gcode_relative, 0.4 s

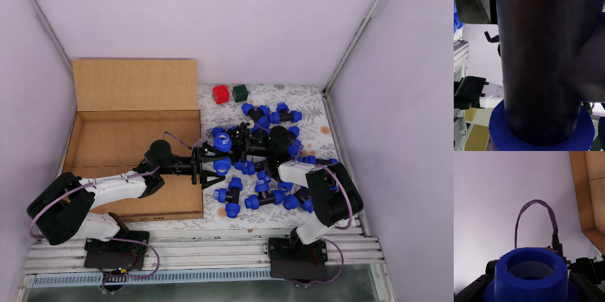R 281 -16 231, 6 100 1, -23 2 -97, 55. L 185 -23 251, 2 -100 1, 27 2 96, 93. Camera -182 3 989, 50 -5 -87, 3 -100 7

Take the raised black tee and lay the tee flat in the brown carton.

T1 G91 G1 X0.0 Y0.0 Z0.0 A0.0 B0.0 C0.0 S40.3
T2 G91 G1 X-0.1 Y0.1 Z0.5 A-0.1 B-0.1 C-0.1 S93.0
